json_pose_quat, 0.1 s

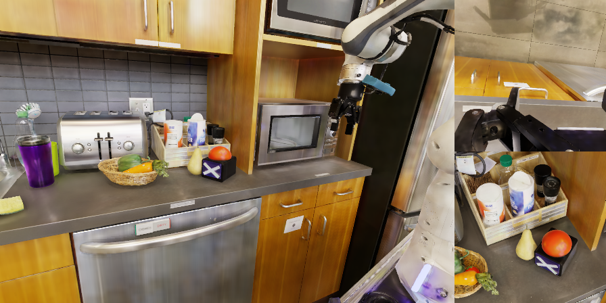R 336 -142 211, -4 21 -98, 9 97 21, 87. Camera -50 658 367, 74 -60 -29, -62 -79 5
{"arm": {"position": [0.336, -0.142, 0.211], "rotation": [0.027, -0.044, -0.993, -0.106], "gripper": 0.087}}

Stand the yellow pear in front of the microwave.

{"arm": {"position": [0.350, -0.121, 0.210], "rotation": [0.025, -0.053, -0.993, -0.100]}}
